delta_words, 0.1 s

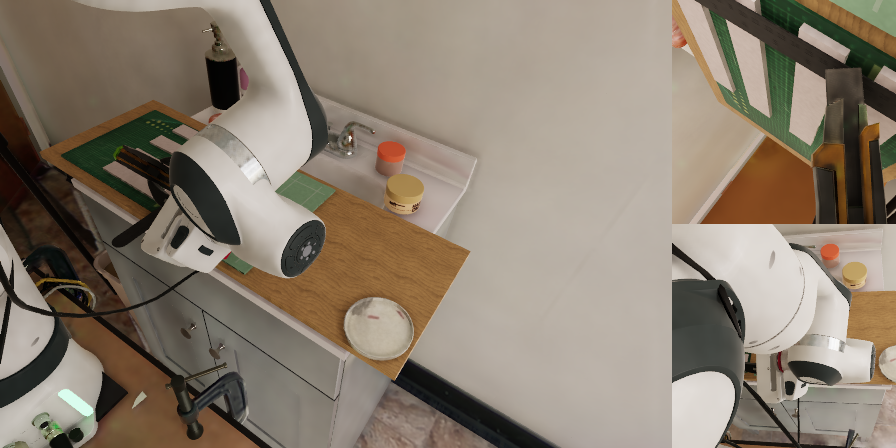R -242 432 533, -67 28 69, -46 58 -68, 31. Camera 533, 5 70 72, 100 -7 0

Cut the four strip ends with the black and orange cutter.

R right 1 up 8 tipaway 0 close 19
